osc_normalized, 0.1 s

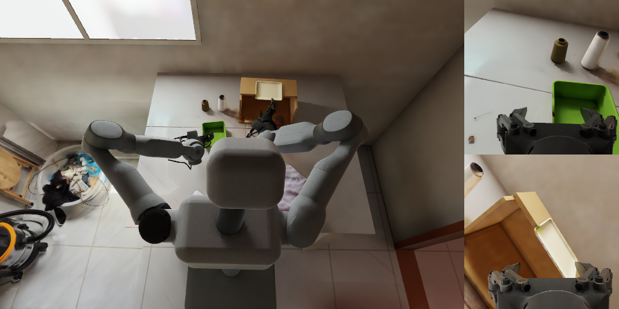R 669 -172 172, 93 -6 -36, 27 -53 80, 89. L 550 158 76, 75 1 -67, 14 -98 14, 89. Camera -189 -18 1244, 47 1 -88, 2 -100 0

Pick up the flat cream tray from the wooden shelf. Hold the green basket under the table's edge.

[0.000, 0.000, 0.000, 0.000, 0.000, 0.000, -1.00, 0.000, 0.000, 0.000, 0.000, 0.000, 0.000, -1.00]
